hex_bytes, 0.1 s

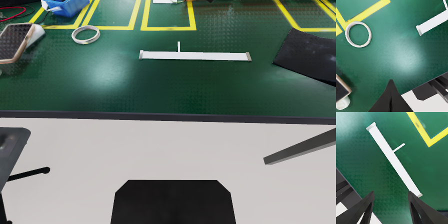R 96 133 350, -21 97 15, 58 0 81, 52. L -228 137 348, 13 97 21, 86 -1 -51, 0. Base. Camera 321, 0 87 50, 100 0 0

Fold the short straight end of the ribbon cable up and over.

8008008008008008007D0800800800800800800FFF8427F8800
